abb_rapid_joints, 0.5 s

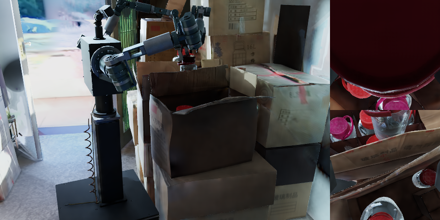R joints 20 67 10 -76 112 74 -9, 501 -71 1195, 22 57 -79, 92 -39 -2, 80. L joints -60 94 78 -71 -9 -67 -135, 574 141 1115, 16 -22 -96, -81 -58 0, 78. Camera -295 -1652 1468, 35 87 -34, 93 -38 0
T_ROB_R: MoveAbsJ [20.5,67.3,9.5,-75.6,112.2,74.0,-9.2], vmax, fine, tool0;
T_ROB_R: g_MoveTo 80.0;
T_ROB_L: MoveAbsJ [-60.1,94.4,78.4,-71.5,-9.3,-66.7,-134.9], vmax, fine, tool0;
T_ROB_L: g_MoveTo 77.9;

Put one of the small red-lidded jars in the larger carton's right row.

T_ROB_R: MoveAbsJ [21.4,60.2,-2.3,-84.2,97.1,65.4,19.3], vmax, fine, tool0;
T_ROB_L: MoveAbsJ [-43.9,104.3,87.6,-49.6,-15.4,-66.9,-154.9], vmax, fine, tool0;
T_ROB_L: g_MoveTo 58.0;
